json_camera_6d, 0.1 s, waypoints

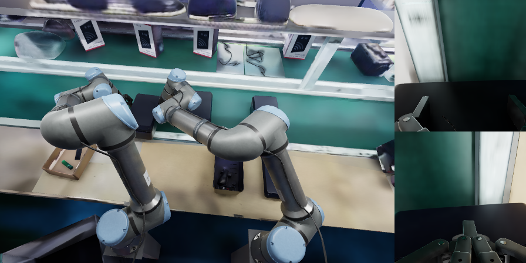R -210 -83 1158, -40 56 73, -15 75 -65, 0. L -371 -90 1181, 35 57 74, 13 -81 57, 88. Camera 1022, 2 -57 -82
{"right": {"position": [-0.210, -0.083, 1.158], "rotation": [0.905, 0.365, 0.217, -0.146, 0.746, -0.649], "gripper": 0.000}, "left": {"position": [-0.371, -0.090, 1.181], "rotation": [-0.929, 0.105, 0.355, 0.126, -0.812, 0.570], "gripper": 0.088}}

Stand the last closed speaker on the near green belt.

{"right": {"position": [-0.205, -0.104, 1.172], "rotation": [0.908, 0.349, 0.230, -0.129, 0.756, -0.641], "gripper": 0.000}, "left": {"position": [-0.356, -0.111, 1.195], "rotation": [-0.927, 0.114, 0.358, 0.120, -0.814, 0.568], "gripper": 0.088}}
